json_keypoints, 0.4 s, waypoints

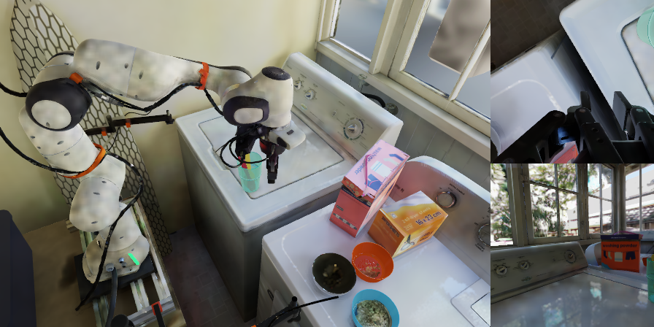R 473 -169 186, 0 -3 -100, 51 86 -3, 30. Camera 90 -729 899, 33 63 -70, 89 -46 0
{"arm": {"points": [472.9, -165.3, 306.0, 460.6, -190.8, 186.7, 486.1, -147.8, 185.4]}}

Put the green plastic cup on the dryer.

{"arm": {"points": [439.9, -89.8, 303.7, 434.5, -106.2, 182.3, 460.2, -63.3, 185.7]}}
